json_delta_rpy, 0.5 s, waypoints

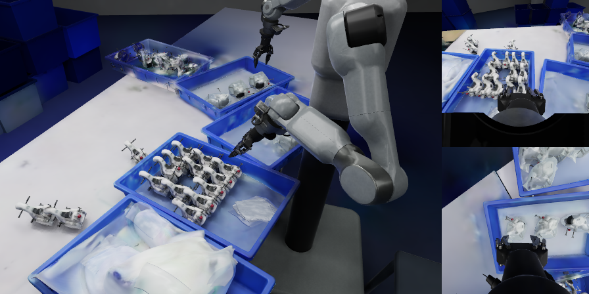R 346 -667 143, 11 -8 -99, 60 80 0, 78. L 301 114 152, 60 -9 -79, -16 -99 -1, 43. Camera 90 1039 923, 21 -76 -62, -96 -28 1

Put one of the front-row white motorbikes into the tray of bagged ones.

{"right": {"position": {"x": 0.2, "y": 0.0, "z": 0.1}}, "left": {"position": {"x": 46.9, "y": -12.2, "z": -67.9}, "rotation": {"roll": 0.1, "pitch": 0.1, "yaw": -0.1}}}
